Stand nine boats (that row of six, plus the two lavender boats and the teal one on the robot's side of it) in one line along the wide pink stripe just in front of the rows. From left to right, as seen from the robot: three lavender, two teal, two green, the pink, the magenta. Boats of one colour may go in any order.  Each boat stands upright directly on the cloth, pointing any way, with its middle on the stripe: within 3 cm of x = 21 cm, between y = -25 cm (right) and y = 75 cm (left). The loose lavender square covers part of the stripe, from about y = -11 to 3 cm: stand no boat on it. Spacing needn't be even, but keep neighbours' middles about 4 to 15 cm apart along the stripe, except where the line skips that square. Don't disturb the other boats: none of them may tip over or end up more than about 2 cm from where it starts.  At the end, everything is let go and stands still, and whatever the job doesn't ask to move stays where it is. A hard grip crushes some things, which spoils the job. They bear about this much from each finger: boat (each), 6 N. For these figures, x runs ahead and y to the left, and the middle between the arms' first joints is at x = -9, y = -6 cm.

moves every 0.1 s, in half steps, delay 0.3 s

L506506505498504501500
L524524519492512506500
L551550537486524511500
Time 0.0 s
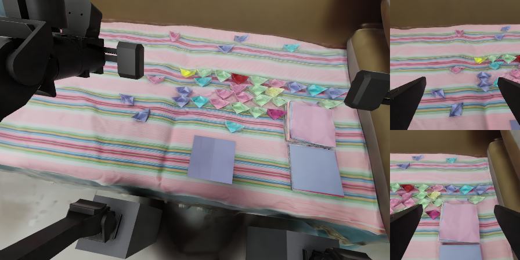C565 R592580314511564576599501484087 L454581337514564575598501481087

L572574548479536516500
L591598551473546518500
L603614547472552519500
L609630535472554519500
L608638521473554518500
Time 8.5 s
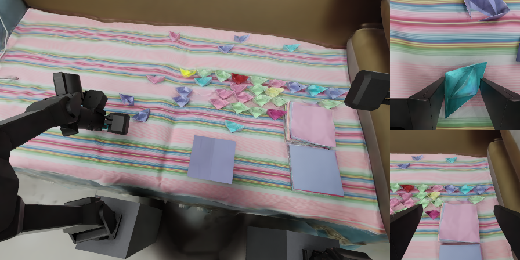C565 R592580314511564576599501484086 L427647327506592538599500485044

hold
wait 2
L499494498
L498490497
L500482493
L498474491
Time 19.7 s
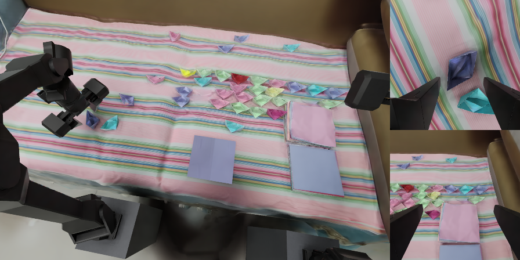C565 R592580314511564576599501484086 L412637327483598511557501582052

hold
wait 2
L504498505500504500500
L516498518500516500500
L537496535499532498500
L560496553498548497500
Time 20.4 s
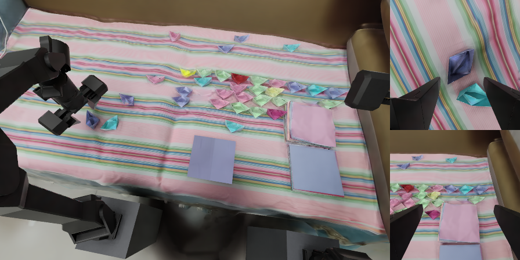C565 R592580314511564576599501484086 L413633327482598511557501582052

L579494565499560498500
L600496572499572498500
L620496572499582498500
L638496569500590500500
L654500561502594499500
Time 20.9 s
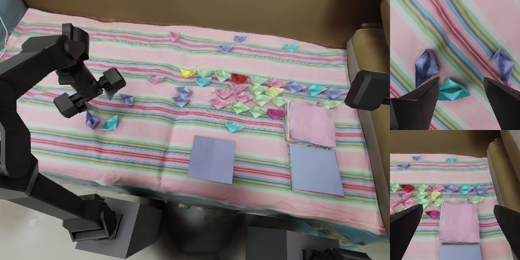C565 R592580314511564576599501484086 L426632338489598516583500556052

L667502549503596500500
L677504534504596499500
L679506518504596499500
L675508503506592498500
L666510487506586498500
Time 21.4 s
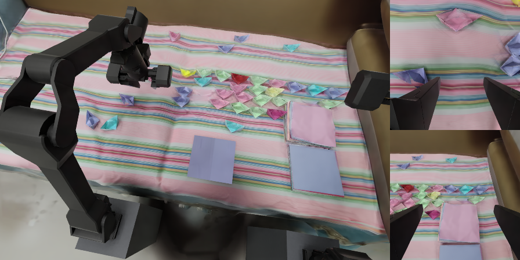C565 R592580314511564576599501484086 L463632354505598519598498480052

L650510477508578497500
L631510471508566497500
L605508470506554498500
L579506475504540499500
L544504485502524499500
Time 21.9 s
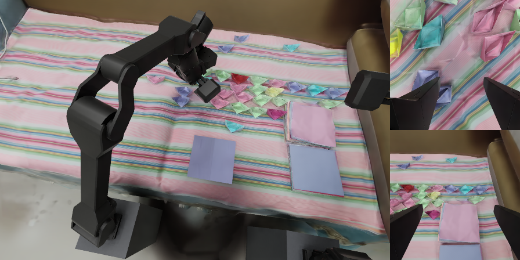C565 R592580314511564576599501484086 L505635353521597513558499418052

L515504494500510500500
hold
hold
hold
hold
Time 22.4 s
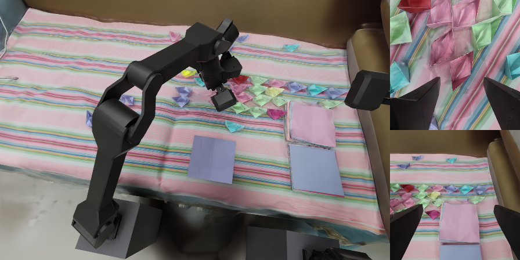C565 R592580314511564576599501484086 L518636348526596510536500407052

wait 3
L503512500502496499500
L506524498500492500500
L506530498500490500500
L505524496499492498500
L503524500
L505526504
L508528504
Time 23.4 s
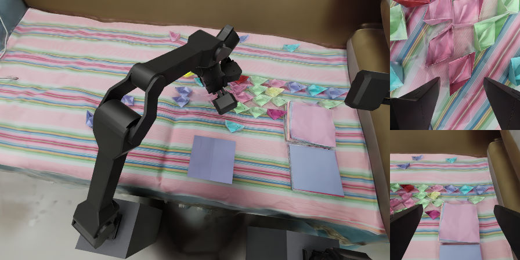C565 R592580314511564576599501484086 L519641348525596511540500408052

L510530503
L507524502
L505520504
L505516504
L502512503
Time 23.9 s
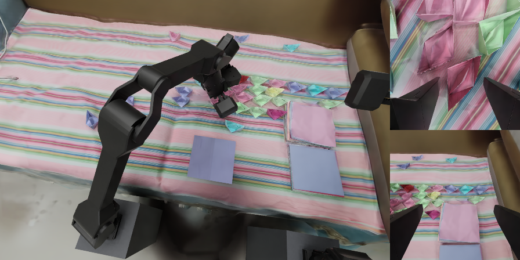C565 R592580314511564576599501484086 L520647349526596511541500409052

L501508502
L500504500
L500500500
L501496502501500502489
L501496502501500502489
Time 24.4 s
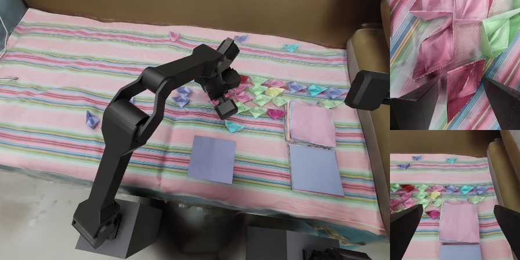C565 R592580314511564576599501484086 L521650349526596511541499409052

L502496499500500500493
hold
L500494500
L500490500
L500480500
L499472498
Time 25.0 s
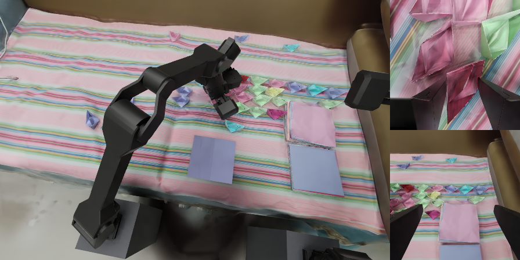C565 R592580314511564576599501484086 L522650349525596511541500409037

L499468498
L499468498
L500470500
L500470500
L500468500
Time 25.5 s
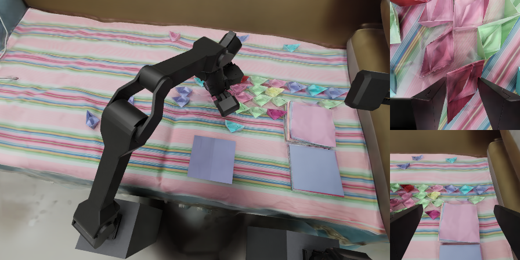C565 R592580314511564576599501484086 L521644349525596511541500409037

L499468498
L499478498
L500490500
hold
hold
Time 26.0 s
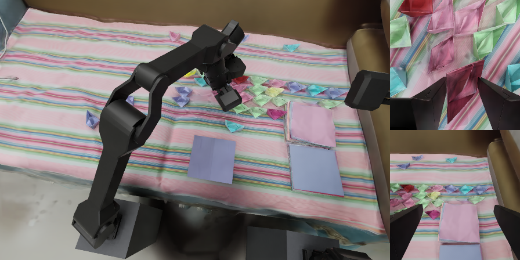C565 R592580314511564576599501484086 L521637349525596511541500409037

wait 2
L514502482500510500500
L547502437501536502500
L584502379501566502500
L600502334501588502500
L589504322501592502500
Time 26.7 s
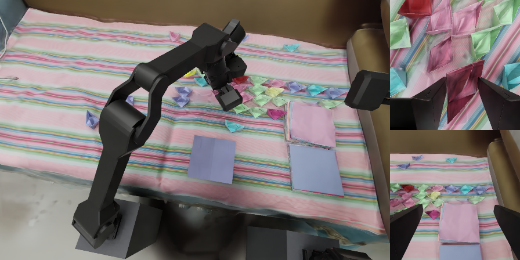C565 R592580314511564576599501484086 L522636349525596511540500409037

L565504343500582500500
L537502397500554500500
L511500459500522500500
L500500493
hold
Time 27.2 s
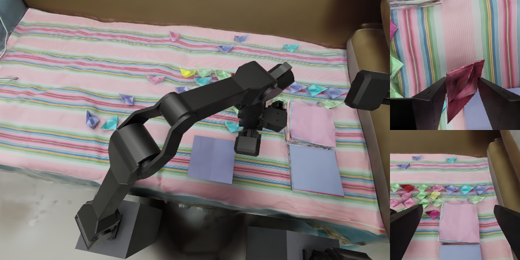C565 R592580314511564576599501484086 L544637309526596491469499405037

hold
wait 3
L501512502
L501522502
L501530502
L503530500
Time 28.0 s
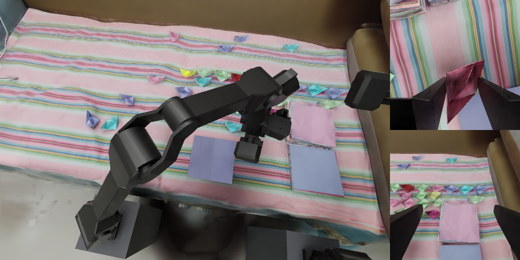C565 R592580314511564576599501484086 L544637306526596489464499407037

L502526499
L500524500
L500520500
L500516500
L501508502502500499520
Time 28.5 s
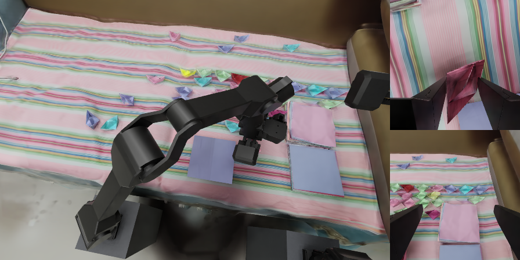C565 R592580314511564576599501484086 L544644306526596489464499407037

L501502502502500499520
L500500500500500500509
hold
hold
hold
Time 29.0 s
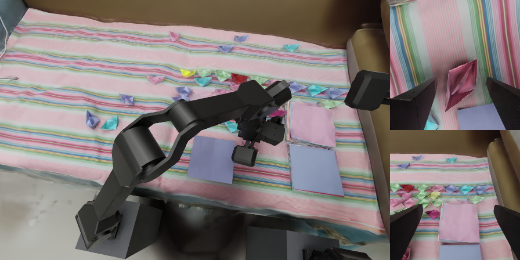C565 R592580314511564576599501484086 L544646306526596490464500407058

hold
L500496500
L500490500
L496480501
L492472503
L491470502
L490472503
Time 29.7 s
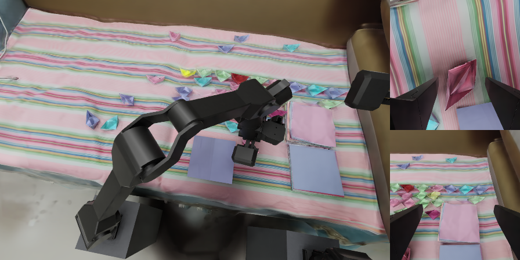C565 R592580314511564576599501484086 L544645306526596490464500407056

L491470502
L491470502
L492470503
L492472503
L494480502
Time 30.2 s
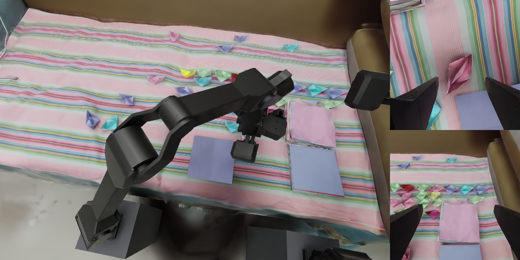C565 R592580314511564576599501484086 L542638307526596490464500407056

L496492498
hold
hold
hold
hold
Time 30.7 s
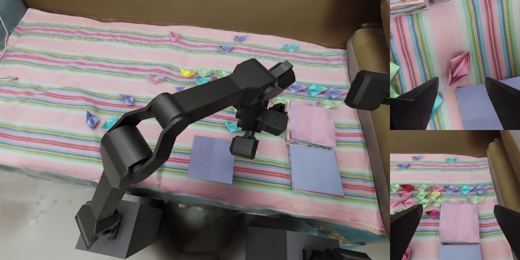C565 R592580314511564576599501484086 L541633308526596490464500407056

L502502516500492497500
L503506558500470493500
L499510608499444486500
L493510640500428480500
L482512649499426478500
L477508633497436480500
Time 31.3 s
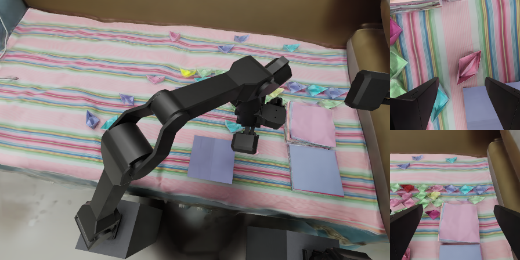C565 R592580314511564576599501484086 L541634315530595493477501403056

L481504587498458487500
L494502535500482493500
L501500504
hold
hold
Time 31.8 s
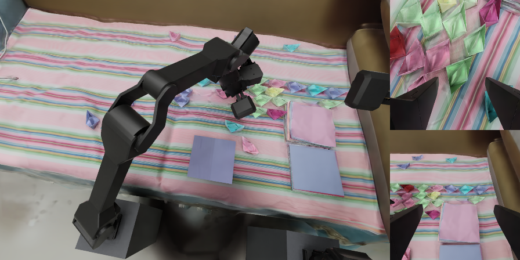C565 R592580314511564576599501484086 L537637344542590512527500404056

hold
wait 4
L500512503498494501500
L501524502498490501500
L498532501498488501500
L498532501501488502500
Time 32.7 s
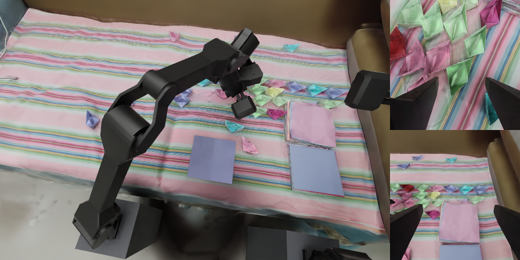C565 R592580314511564576599501484086 L537637344542590512528500404056

L500518500501492502500
L504518502
L511522504
L514528505
L512526506
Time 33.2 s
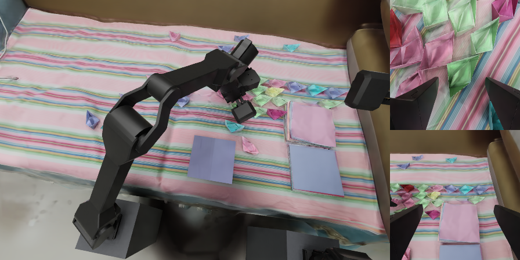C565 R592580314511564576599501484086 L537643344540590516536500407056

L511522504
L509520506
L510516503
L507512502
L505508504
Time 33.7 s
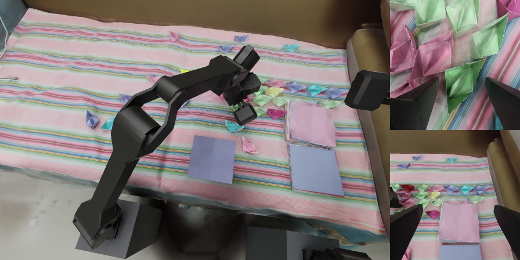C565 R592580314511564576599501484086 L539649345540590516536500407056

L503504500
L500500500
L498498501500500500491
L500496500500500500491
L500496500500500500494
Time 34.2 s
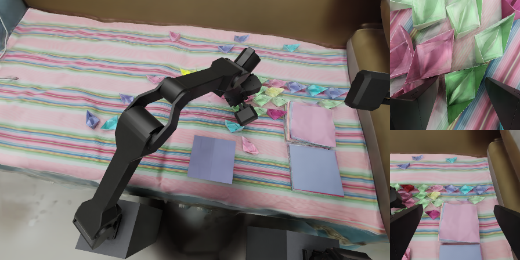C565 R592580314511564576599501484086 L540651346540590516536500407056

L501496502
L501494502
L500490500
L499484498
L500472500
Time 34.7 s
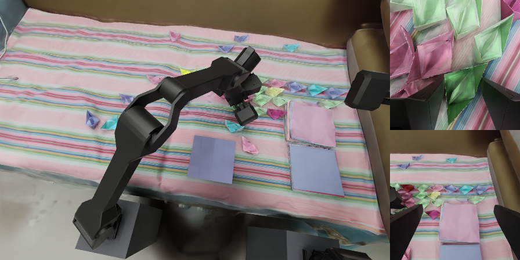C565 R592580314511564576599501484086 L540650346540590516536500407042

L500468500
L500468500
L500470500
L500470500
L499470498
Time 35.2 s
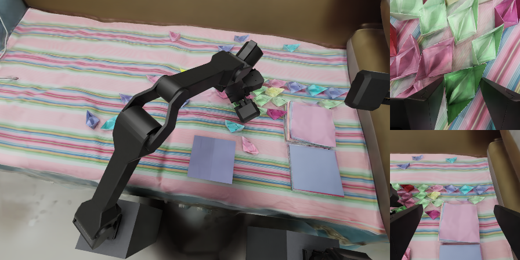C565 R592580314511564576599501484086 L540645346540590516536500407042

L500470500
L500480500
L500490500
hold
hold
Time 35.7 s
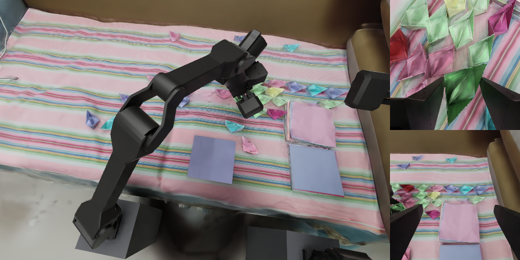C565 R592580314511564576599501484086 L540638346540590516536500407043

hold
L496500501
L484496505500494500500
L466492505500488500500
L447488510500482500500
L432488509500478500500
L418486507498474501500
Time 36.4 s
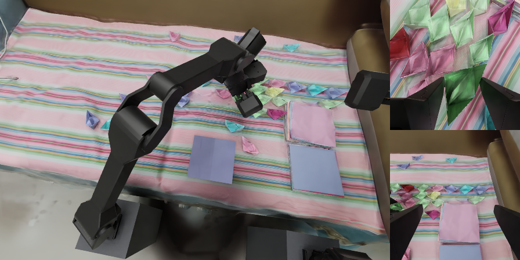C565 R592580314511564576599501484086 L538637346539590516538500407043

L405488504498470501500
L395488497500468500500
L387492490499464498500
L383498481500462500500
L381502472500462500500
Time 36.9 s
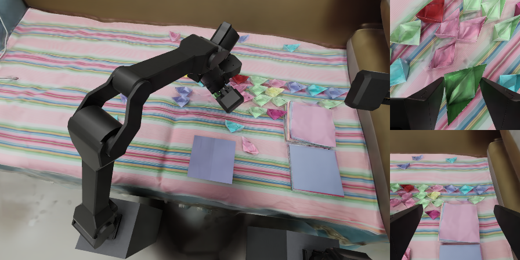C565 R592580314511564576599501484086 L519633347534591524557500418043

L382510464500464500500
L389514456502464499500
L393518451502464499500
L403522448502466499500
L411526449500468500500
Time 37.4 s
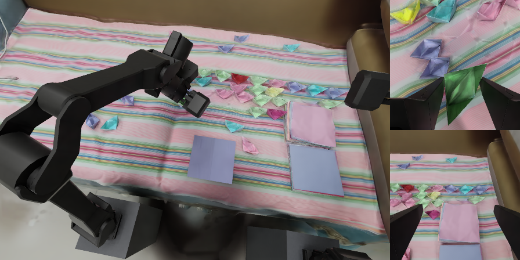C565 R592580314511564576599501484086 L489633341525591534580500440043

L423526451500470500500
L436524455502476499500
L451522462502480499500
L464518469500486500500
L480510483500492500500
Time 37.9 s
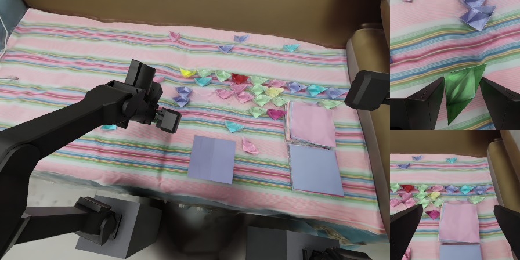C565 R592580314511564576599501484086 L467638328515590540594500465043

L492502496
hold
hold
hold
hold
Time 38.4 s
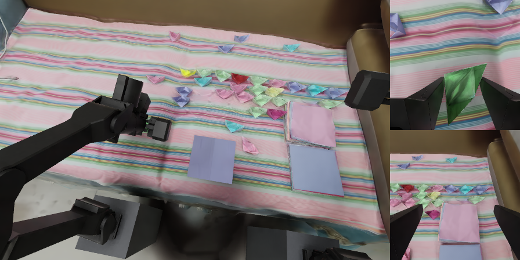C565 R592580314511564576599501484086 L460641322511590542596500473043

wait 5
L502512499
L500524500
L500530500
L500522500
L500514500
L501506502502498499512
L501502502502498499512
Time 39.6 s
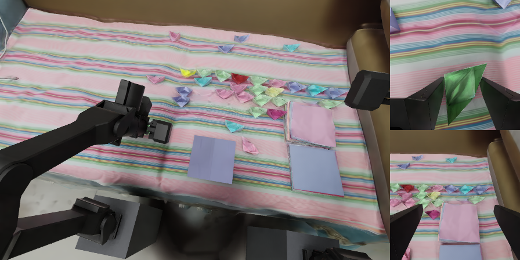C565 R592580314511564576599501484086 L461645322512590542596500473043

L500500500500500500505
hold
hold
hold
hold
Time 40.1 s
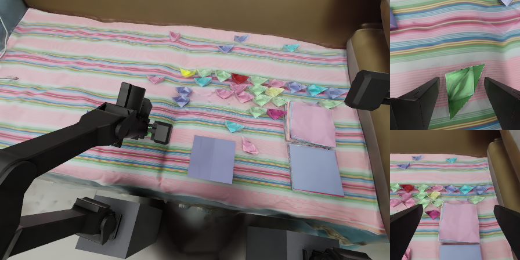C565 R592580314511564576599501484086 L460646322511590542596500474054

L502494499
L499490496
L496484491
L496478488
L498474487
L498474487
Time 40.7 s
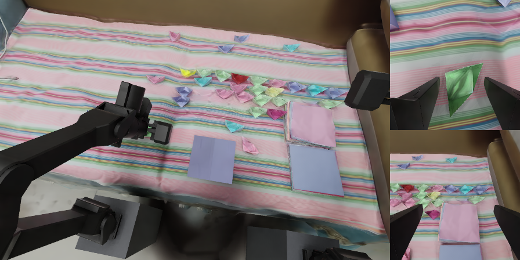C565 R592580314511564576599501484086 L460645322511590542596500474054

L495474486
L495474486
L496474485
L496474485
L498482491
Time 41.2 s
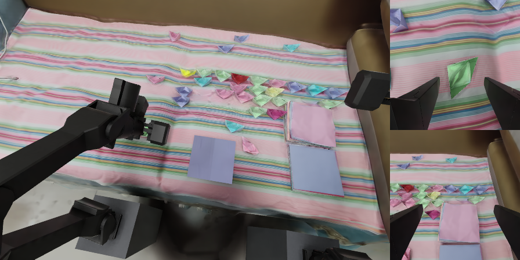C565 R592580314511564576599501484086 L460638319511590542596500473054

L499494496
hold
hold
hold
hold
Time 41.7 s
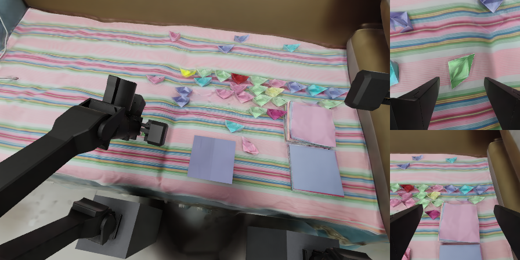C565 R592580314511564576599501484086 L459634317511590542596500473054

L509498506500504500500
L535492516498514501500
L569486531498530501500
L603482540497544502500
L633484540497554502500
L658492533497560502500
L673504520497562502500
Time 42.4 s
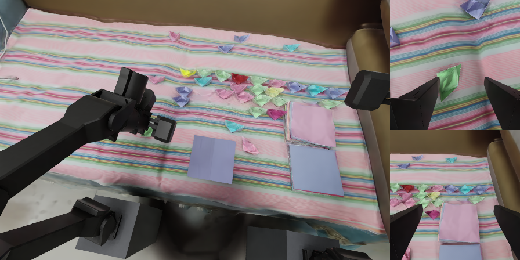C565 R592580314511564576599501484086 L465633320514590540594501465054

L675514503500562503500
L664520488500558503500
L644524479498550501500
L612522476498538501500
L565518483500522500500
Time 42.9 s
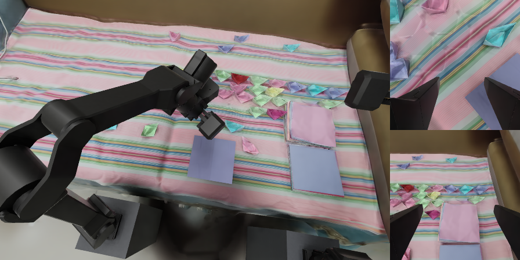C565 R592580314511564576599501484086 L508633326531592524560501420054

L525508493500508500500
L504502499
hold
hold
hold
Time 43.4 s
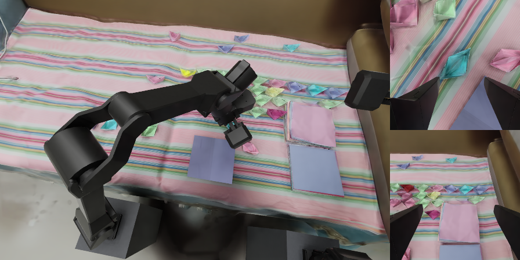C565 R592580314511564576599501484086 L528638322536592516540500408054

hold
L502510506500510500500
L505516514499522498500
L505522516497526500500
L505522516497526500500
L509524508498516501500
L512526503
L513528500
